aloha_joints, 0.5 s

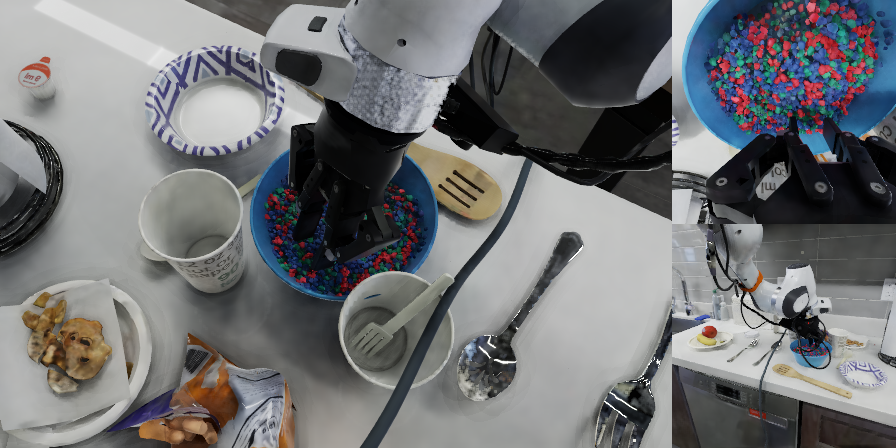R joints -14 25 9 -112 -3 162 8, 716 -66 64, 40 -1 -91, 20 98 8, 34. Camera 853 121 559, -30 -34 -89, -75 66 -1
[-0.252, 0.435, 0.160, -1.956, -0.050, 2.820, 0.134, 0.38]

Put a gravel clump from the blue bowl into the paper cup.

[-0.267, 0.445, 0.173, -1.985, -0.052, 2.867, 0.098, 0.38]
